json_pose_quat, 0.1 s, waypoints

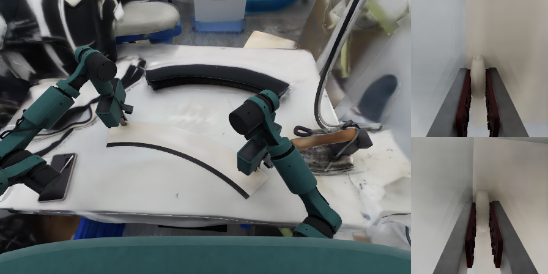R 421 -152 16, -9 -10 -99, -73 68 0, 9. L 607 321 16, 0 3 -100, -100 -4 0, 9. Base. Head 0 58. Camera 162 0 607, 53 2 -85, 0 -100 -2
{"right": {"position": [0.421, -0.152, 0.016], "rotation": [0.062, 0.399, -0.914, 0.025], "gripper": 0.009}, "left": {"position": [0.607, 0.321, 0.016], "rotation": [0.011, -0.720, 0.693, 0.008], "gripper": 0.009}, "base": [0.000, 0.000, 0.000], "head": [0.000, 1.014]}

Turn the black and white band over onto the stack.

{"right": {"position": [0.421, -0.152, 0.017], "rotation": [0.063, 0.398, -0.915, 0.024], "gripper": 0.000}, "left": {"rotation": [0.012, -0.721, 0.693, 0.009], "gripper": 0.000}, "head": [0.000, 1.008]}
